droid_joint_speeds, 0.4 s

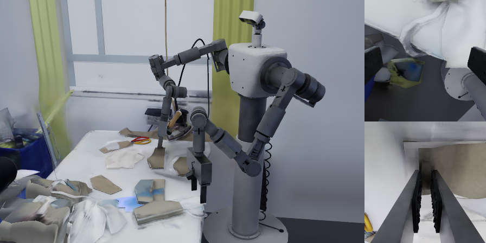R joints -19 81 -2 -96 -118 -90 110, 468 -171 52, 16 -6 -99, 37 93 0, 8. L joints -119 -88 106 -107 -13 135 -20, 479 422 87, -1 1 -100, -3 -100 -1, 94. Camera 978 1620 872, -32 -88 -34, -94 34 0

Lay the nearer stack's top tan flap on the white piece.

[-0.05, -0.08, -0.05, -0.06, -0.06, 0.05, 0.01, 1.00, 0.00, 0.00, 0.00, 0.00, 0.00, 0.00, 0.00, 0.00]
